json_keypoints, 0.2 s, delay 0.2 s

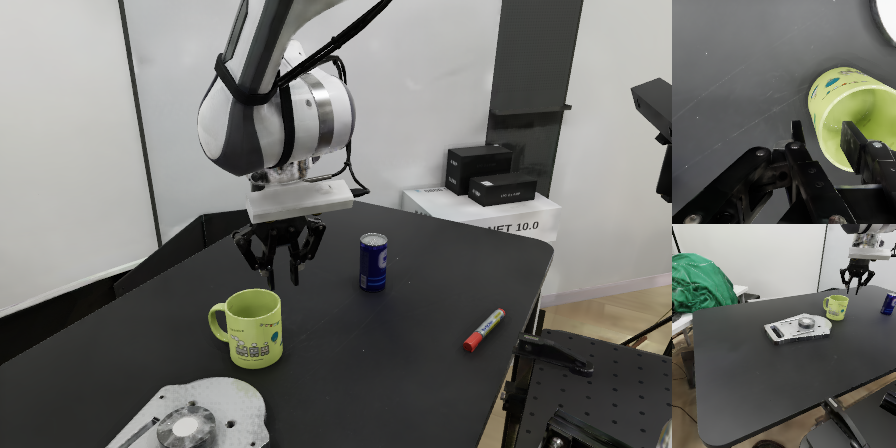R 528 -202 136, 0 -1 -100, 67 74 -1, 32. Camera 155 371 540, 40 -82 -42, -90 -44 0
{"arm": {"points": [528.2, -201.1, 255.9, 510.2, -221.3, 136.2, 545.0, -182.6, 135.7]}}

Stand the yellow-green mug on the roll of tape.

{"arm": {"points": [534.6, -207.4, 243.8, 517.5, -227.0, 123.8, 551.5, -187.9, 123.8]}}
